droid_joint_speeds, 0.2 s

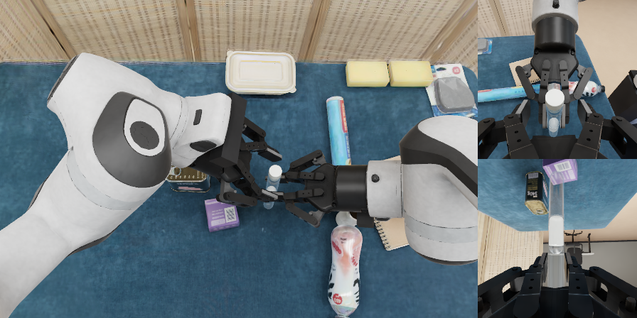R joints 19 -2 -15 -142 76 112 -2, 444 -24 256, 0 91 -42, -100 0 0, 21. L joints -15 -11 2 -138 -61 122 67, 444 -9 311, -1 -76 -65, -100 -1 3, 59. Camera 253 21 862, 36 4 -93, 15 -99 1

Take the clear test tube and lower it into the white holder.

[0.00, 0.00, 0.00, 0.00, 0.00, 0.00, 0.00, 1.00, 0.01, -0.01, -0.01, 0.00, 0.01, 0.01, 0.01, 0.77]
